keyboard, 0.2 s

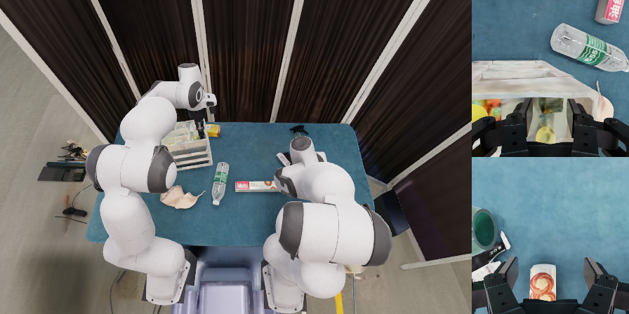R 320 1048 466, 29 96 1, 2 1 -100, 64. L -158 959 652, 6 96 -29, 18 -30 -94, 35. Camera 1187, 0 87 48, 100 0 0

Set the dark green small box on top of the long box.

L> w1
